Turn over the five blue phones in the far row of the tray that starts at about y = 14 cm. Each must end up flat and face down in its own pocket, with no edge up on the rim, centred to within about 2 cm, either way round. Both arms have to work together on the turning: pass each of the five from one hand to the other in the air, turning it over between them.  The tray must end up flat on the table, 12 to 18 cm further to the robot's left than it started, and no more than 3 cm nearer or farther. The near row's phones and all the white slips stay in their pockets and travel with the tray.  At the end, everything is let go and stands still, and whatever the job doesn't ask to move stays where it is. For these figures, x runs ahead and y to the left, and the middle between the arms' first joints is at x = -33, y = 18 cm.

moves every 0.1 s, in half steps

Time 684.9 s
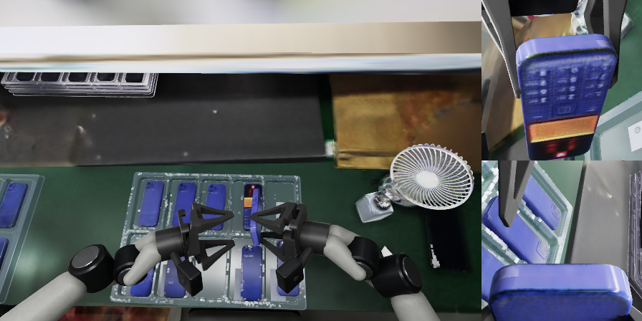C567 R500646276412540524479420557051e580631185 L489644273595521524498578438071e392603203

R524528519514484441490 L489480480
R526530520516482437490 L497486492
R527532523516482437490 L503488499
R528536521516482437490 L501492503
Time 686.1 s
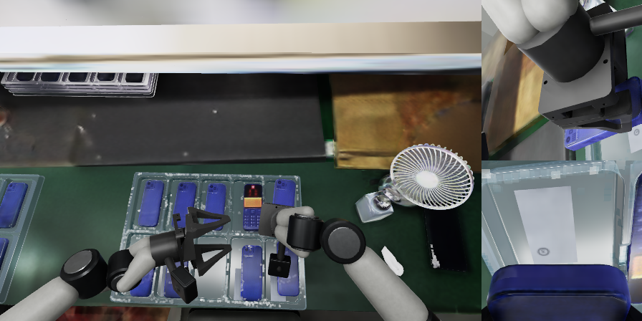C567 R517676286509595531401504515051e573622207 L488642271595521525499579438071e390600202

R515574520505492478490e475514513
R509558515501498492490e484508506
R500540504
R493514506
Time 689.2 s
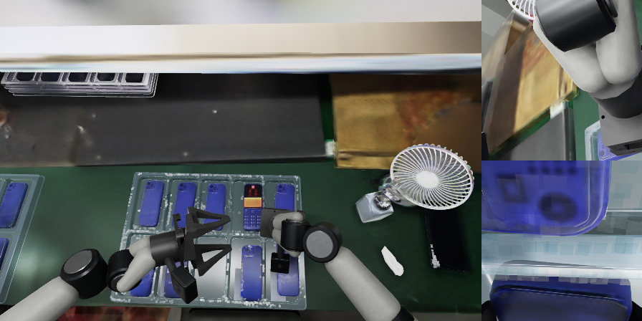C567 R520692288515593533401511513056e569627207 L488642271595521525499579438071e390600202

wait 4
R500482500 L504508511499500502500
R502464501 L510516522500502504500
R502444501498502510500 L519540541508508523506
R506430501497506518500 L525556554515514541506
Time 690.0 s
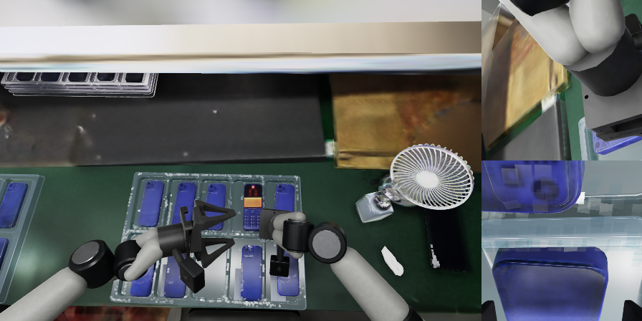C567 R519686286509595530401505513056e572625206 L491647276593530522488580441075e393603206

R513430501493514541500 L526554555525520559500
R511442494487520562500 L524550550529526569500
R514454488484524572500 L518548545529528574500
R509462480482524573500e531506452 L516552539528526573500
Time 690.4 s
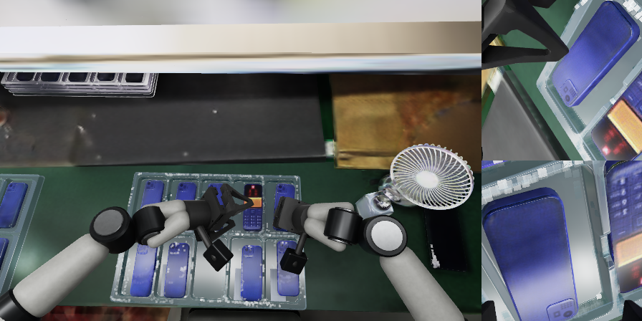C567 R520672285470592523411464527056e580620201 L494659285572567516441572462076e402603216

R506458476481522575516e523512451 L515554535529526574500
R507456475481522575516 L514552534529526574500
R512456472479522574509 L511550531529526574500
R514452473481522575500 L509548530529526574500
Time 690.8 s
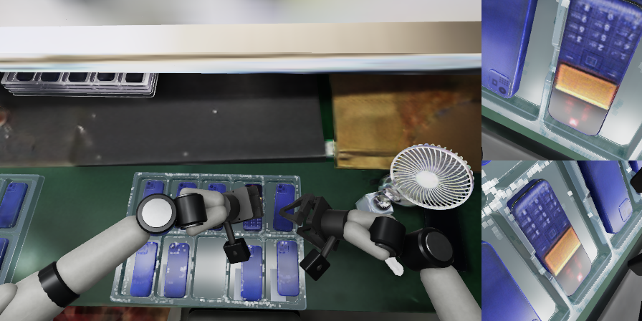C567 R520661280428566520448428546071e585622191 L496670291532592523407535489076e414601226

R514446473482522573500 L508554527526524570500
R515444470482522573500e507520444 L510560526526524566500
R518440464485520561500e512510442 L508562517514516539500
R516436459488516549500 L508558508504506515500
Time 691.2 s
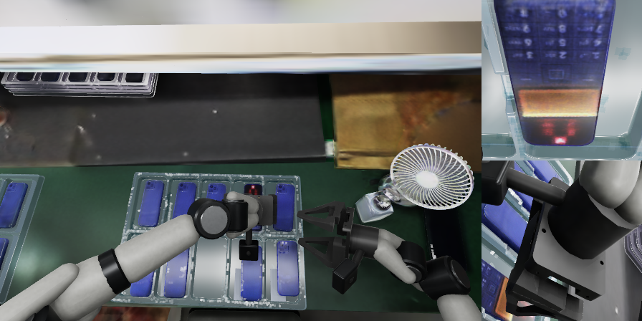C567 R522647274408527527494420560071e587623181 L498681295503594534400501505076e427602232

R511450465493506525500 L498542506
R512470481497504507500 L494534498
R507484494 L496518498
R504496500 L500508500
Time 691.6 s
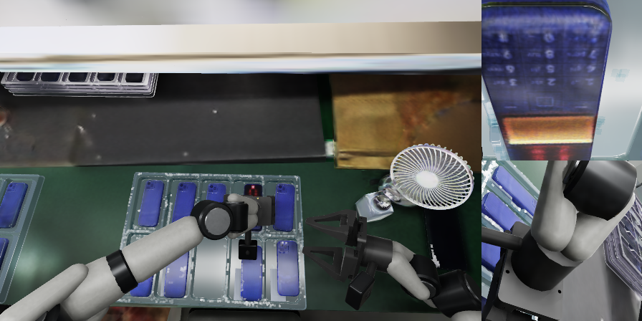C567 R524641270406521528500421561071e591619176 L497686296502594534400500505076e429604232

R504502502 L497506501
R503500503 L497506501
R503498503 L497506501
R504496506 L496506500
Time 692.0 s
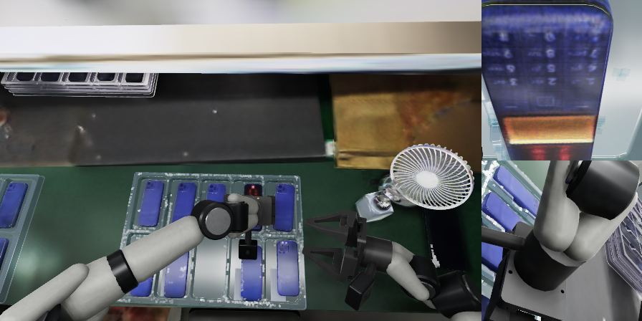C567 R524642270406521528501421561071e591619176 L497686296501594534400500505076e429604232

R503498503 L496506498
L498504499
hold
hold
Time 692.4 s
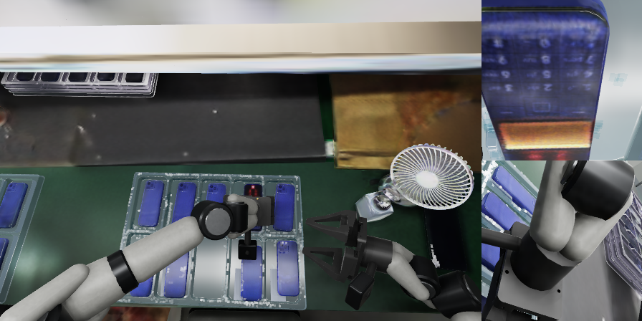C567 R524642270406521528501421561071e591619176 L497687296501594534400499504076e429605232

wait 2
L500504504500500500505
L499508508500500500505
L501510509
L501508507
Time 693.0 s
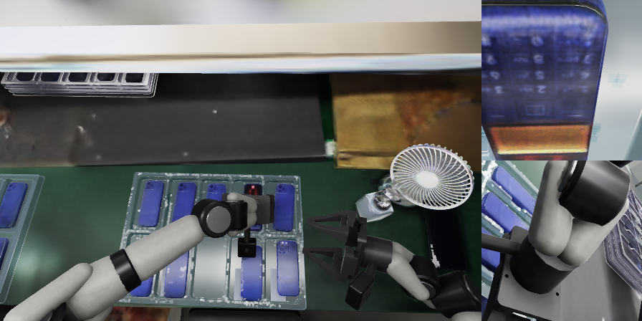C567 R524641270406521529501421561071e591619176 L497688297500594534400499504080e431605233

L503512503
L502516501
L501514498
L501508498
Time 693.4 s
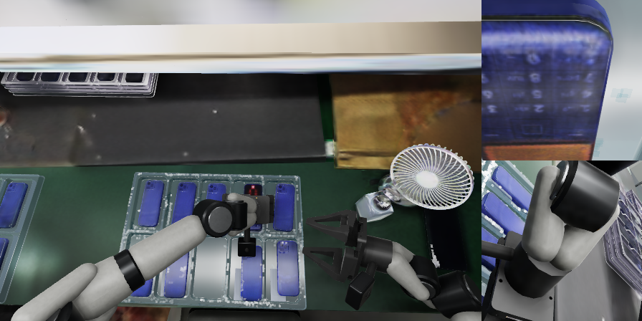C567 R524641270406521529501421561071e591619176 L497691298501594534400499504080e432606233

L503504499
L503504499498500499475
L501504498498500499475
L496508498500500500487
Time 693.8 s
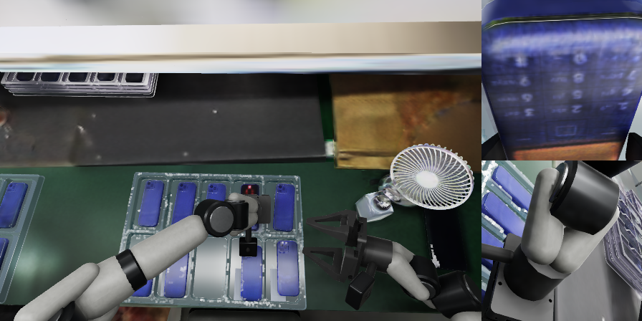C567 R524642270406521529501421561071e591619176 L497691298501594534400500504054e432607233

L496508498
L496508498
L497506501
L497504501498500499487
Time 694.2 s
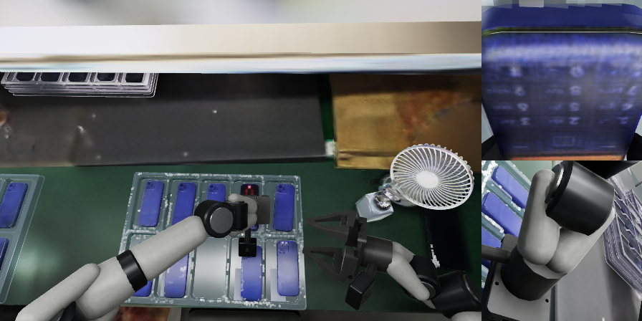C567 R524642270406521529501421561071e591619176 L497692298501594534400500504053e432607233

L498502499498500499487
L501500498500500500491
L501500498500500500491
L500498500500500500491
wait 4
L498488499
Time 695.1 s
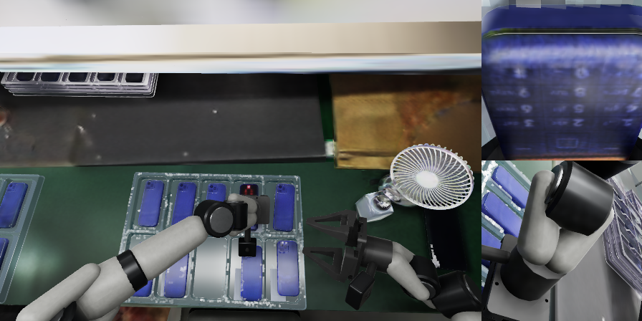C567 R524642270406521529501421561071e591619176 L497692298501594534400500504051e432607233

L498476499
L500442496497498497490
L490416498498496495490
L488408497492490473490
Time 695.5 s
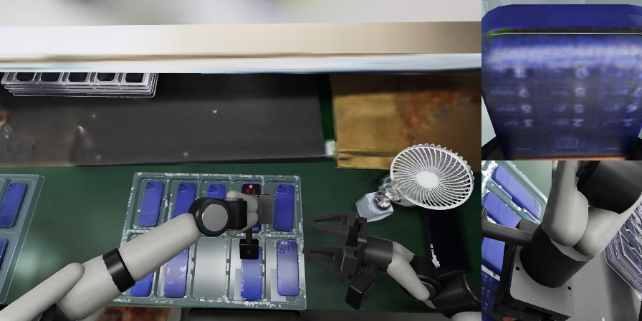C567 R524642270406521529501421561071e591619176 L499681295507595530400507503051e427603232

L484414491485482454490
L477436488480478446490
L480450487478476445490
L485460480477476442490
